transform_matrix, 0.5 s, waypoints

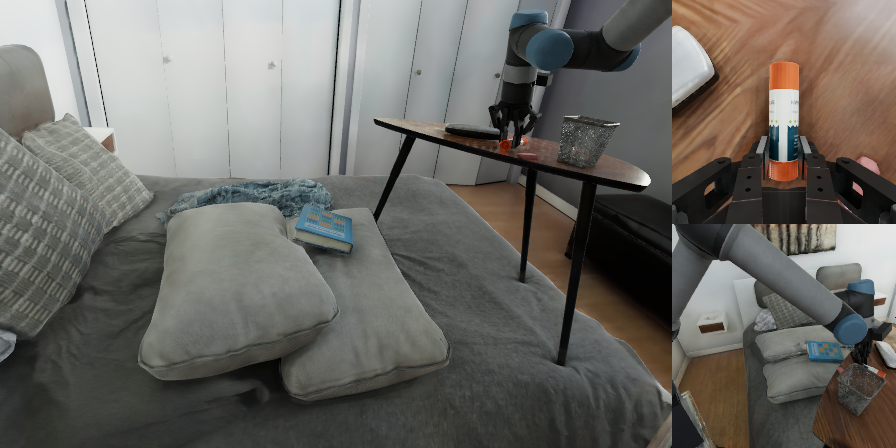R 637 -367 3, 2 -21 -98, -100 -7 0, 25. Camera 75 657 243, 70 -57 -44, -60 -80 7
matrix: 0.066 -0.998 0.017 0.637 -0.976 -0.068 -0.208 -0.367 0.209 -0.003 -0.978 0.003; gripper: 0.025

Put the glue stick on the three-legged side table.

matrix: 0.067 -0.998 0.010 0.636 -0.977 -0.068 -0.202 -0.366 0.202 0.004 -0.979 0.002; gripper: 0.055
